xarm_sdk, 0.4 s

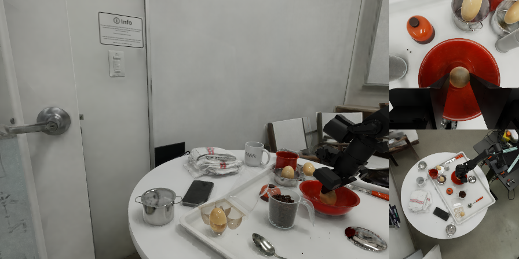R 406 -67 71, 39 -6 -92, -16 -99 0, 35. Camera 175 659 419, 75 -61 -25, -63 -78 2
arm.set_servo_cartesian([406.4, -66.7, 71.2, -179.7, -23.0, -9.3])
arm.set_gripper_position(344)

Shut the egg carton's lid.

arm.set_servo_cartesian([406.0, -66.6, 69.2, -179.8, -22.9, -9.4])
arm.set_gripper_position(545)
